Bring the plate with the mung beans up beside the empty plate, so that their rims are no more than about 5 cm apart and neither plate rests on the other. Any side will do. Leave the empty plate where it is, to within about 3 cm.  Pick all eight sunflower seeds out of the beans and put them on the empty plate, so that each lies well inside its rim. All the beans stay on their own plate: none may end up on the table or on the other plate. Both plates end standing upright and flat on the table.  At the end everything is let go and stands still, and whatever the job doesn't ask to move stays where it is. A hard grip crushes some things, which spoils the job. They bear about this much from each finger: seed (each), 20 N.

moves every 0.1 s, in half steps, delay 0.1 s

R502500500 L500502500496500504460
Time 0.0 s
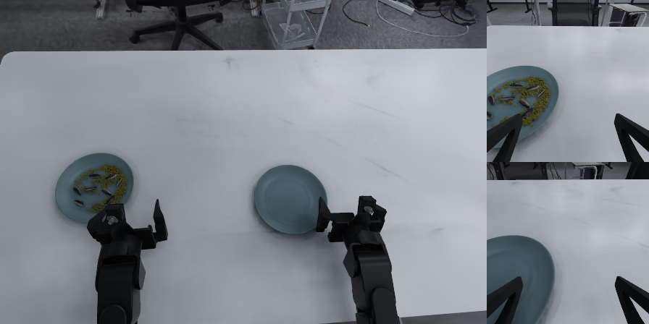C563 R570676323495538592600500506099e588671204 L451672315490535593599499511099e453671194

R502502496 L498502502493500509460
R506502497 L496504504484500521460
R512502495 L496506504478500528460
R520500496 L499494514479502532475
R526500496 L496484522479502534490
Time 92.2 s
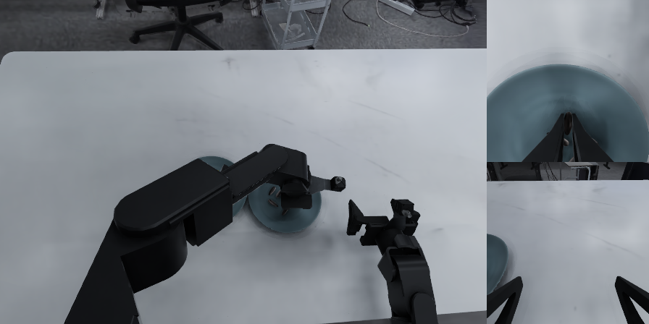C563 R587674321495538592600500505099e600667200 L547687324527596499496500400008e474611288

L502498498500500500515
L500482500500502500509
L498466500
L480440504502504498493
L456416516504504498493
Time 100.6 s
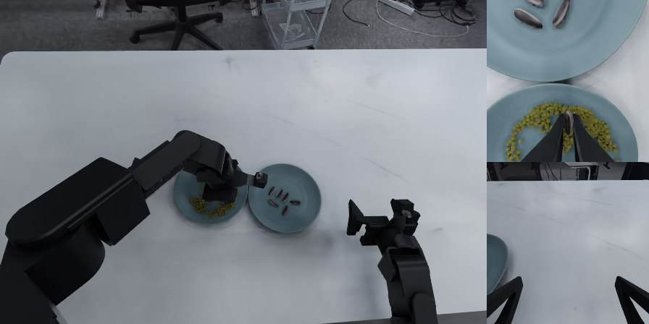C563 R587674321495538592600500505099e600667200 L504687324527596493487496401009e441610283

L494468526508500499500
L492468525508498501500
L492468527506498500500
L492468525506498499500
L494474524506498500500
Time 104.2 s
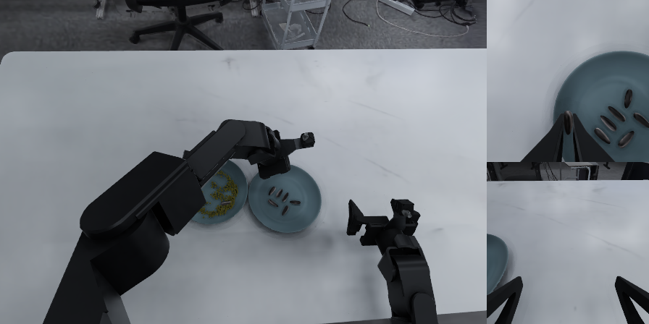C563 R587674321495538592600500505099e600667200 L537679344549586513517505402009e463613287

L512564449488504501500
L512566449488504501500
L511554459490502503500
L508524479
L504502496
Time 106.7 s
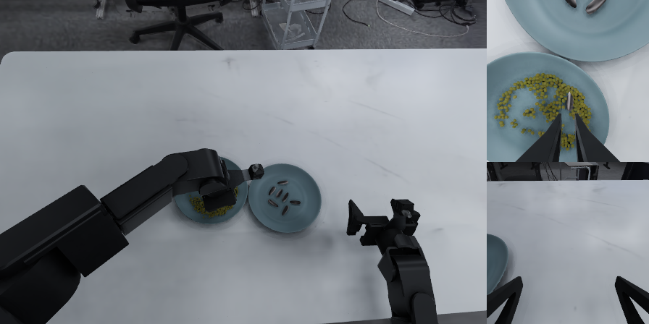C563 R587674321495538592600500505099e600667200 L499683323518598506529500404014e430618275

L504520496
L506514495
L502510494
L500510494
L500508494
L502508494
L502506496
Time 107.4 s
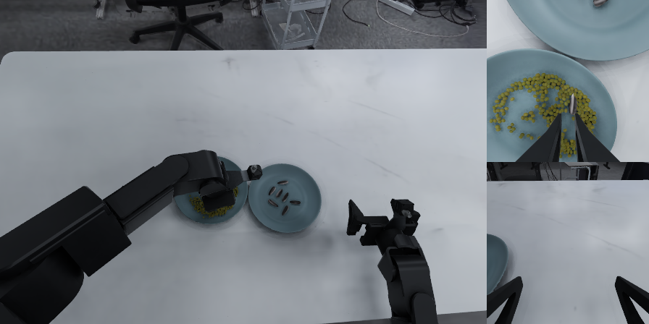C563 R587674321495538592600500505099e600667200 L500685323518598505529500404014e431619275

L502504498
hold
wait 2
L500504498
L500508496
L502512496
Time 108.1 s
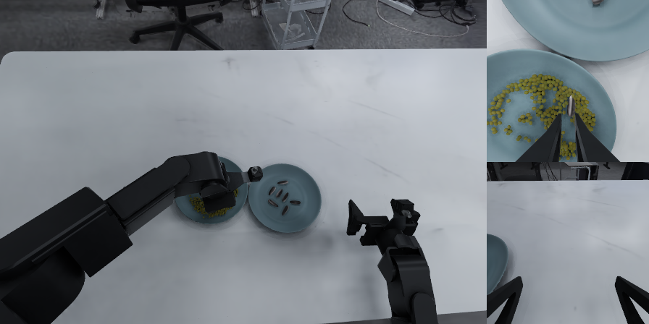C563 R587674321495538592600500505099e600667200 L500686322518598505528500404014e431619275

L502512496
L502514498
L502516496
L500512496
L500506498
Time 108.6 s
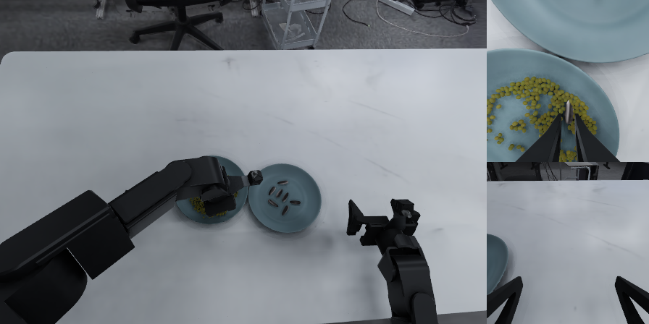C563 R587674321495538592600500505099e600667200 L500689322518598505528500404014e432621274

L500506498
L500506498
L500504498
L500506498
L500504496
L500504496
L500504496
L500504496
L500504496500500502495
L500504496500500502495
L500504496
L498504496
L498504496
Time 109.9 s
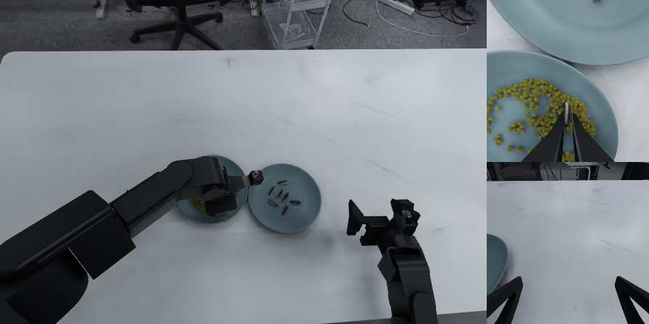C563 R587674321495538592600500505099e600667200 L501689322518598505528500404009e432621275

L498504496
L498490496
L498476496
L500462498
L500452504
L499456510
L494462520506498497500
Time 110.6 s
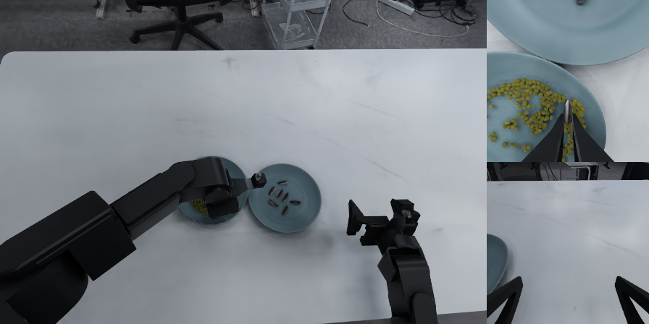C563 R587674321495538592600500505099e600667200 L502687319516599502527498404009e432621274

L488466523506498497500
L488468523506498497500
L486468523506496499500
L486468523506496499500
L492470523506498499500
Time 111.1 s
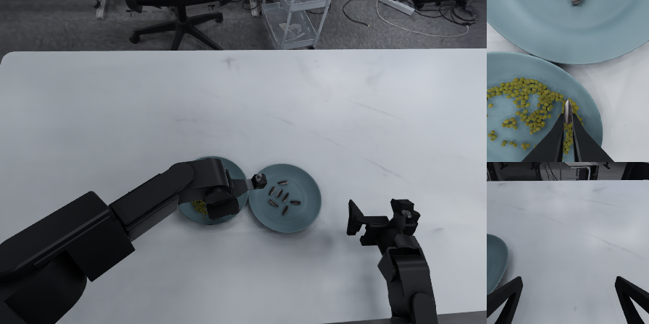C563 R587674321495538592600500505099e600667200 L501687318517599502528497404009e431620274

L496476520
L501478518
L501478516
L499480516
L499484512
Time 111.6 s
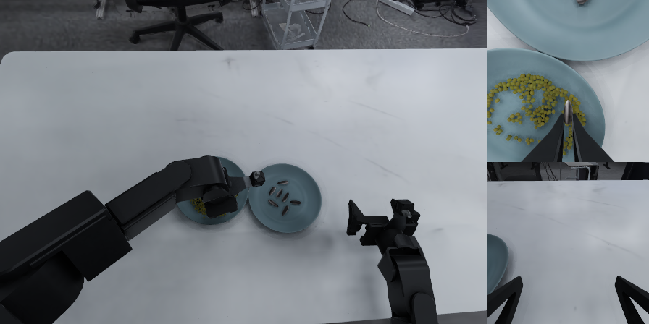C563 R587674321495538592600500505099e600667200 L501684320517598504528499404009e430620274

L498494506
hold
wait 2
L504486502500500498500
L510474503500502498500
L539462515502506496500
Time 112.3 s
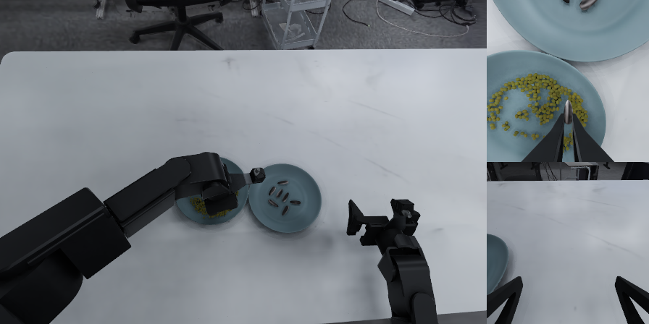C563 R587674321495538592600500505099e600667200 L501682320518598503528498404009e432618276

L566456524503508492500
L602470529503508492500
L622488528503510492500e597484546
L620502528501508492500e605486543
L602506529500508498500
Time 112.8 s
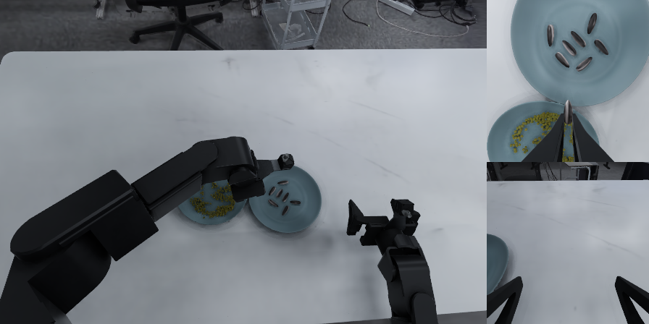C563 R587674321495538592600500505099e600667200 L522675327525597505522499402009e445615282

L598514530500506498500
L602520529502508498500
L581540521502506498500
L555558515500506500500
L516566505
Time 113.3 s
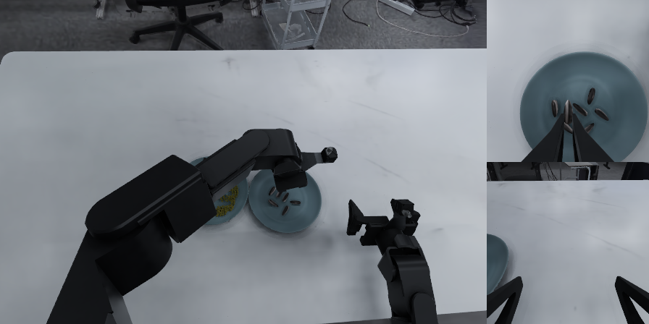C563 R587674321495538592600500505099e600667200 L544678333533594505514500401009e466612287

L494562503497496508500
L497548494
L507546483
L516538475496504502500
L514534473496504502500
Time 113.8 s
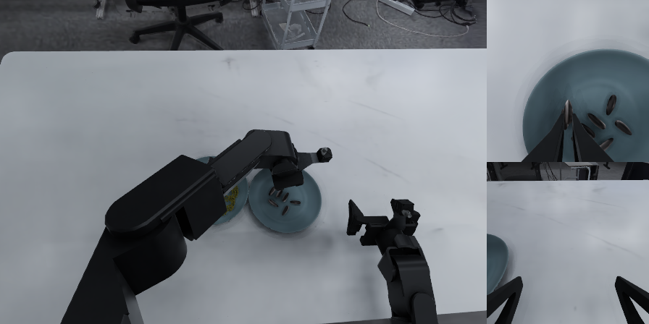C563 R587674321495538592600500505099e600667200 L542684337531595507517501402009e471612288

L510532473494504503500
L510532473494504503500
L512530475
L512528473
L512522479
